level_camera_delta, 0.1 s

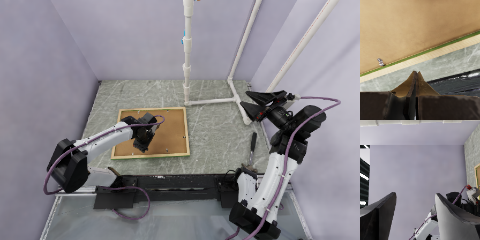R 256 433 358, -52 1 86, 0 100 -1, 52. L -173 781 285, 5 99 10, 93 -1 -38, 0. Camera 855, 2 86 52, 100 -2 0

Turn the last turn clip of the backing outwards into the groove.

R500500500500500500500 L526494514504533493500
